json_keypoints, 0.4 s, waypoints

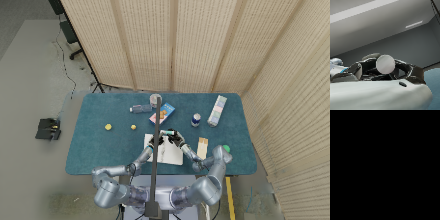R 419 -43 178, 17 83 54, 94 3 -34, 24, tips -1 104 106, -21 127 131, -26 79 87, -42 74 79, -59 69 77. L 420 -7 187, 61 -64 47, 70 17 -69, 23, tips 2 93 115, 21 118 144, 30 69 105, 44 68 91, 58 62 77. Camera -109 -31 1384, 51 1 -86, 1 -100 0
{"right": {"points": [398.4, -142.6, 113.4, 397.9, -44.0, 185.3, 439.2, -42.6, 170.2], "thumb": [-1.1, 104.2, 106.2], "index": [-20.7, 126.6, 131.4], "middle": [-26.0, 78.7, 86.7], "ring": [-41.6, 74.4, 78.7], "little": [-58.8, 68.8, 77.5]}, "left": {"points": [346.7, 69.3, 130.7, 435.4, -3.5, 172.0, 405.0, -10.9, 201.8], "thumb": [1.8, 92.7, 115.4], "index": [21.0, 117.7, 144.1], "middle": [29.7, 69.0, 105.4], "ring": [44.0, 68.1, 91.0], "little": [58.0, 62.0, 76.6]}}

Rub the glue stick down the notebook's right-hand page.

{"right": {"points": [395.3, -142.1, 115.7, 402.2, -43.5, 184.5, 421.0, -42.1, 177.8], "thumb": [-1.2, 104.1, 106.5], "index": [-20.6, 126.2, 131.3]}, "left": {"points": [342.0, 71.4, 132.4, 419.8, -6.3, 181.6, 405.7, -9.0, 195.5], "thumb": [2.0, 92.4, 115.9], "index": [21.0, 116.7, 143.8]}}
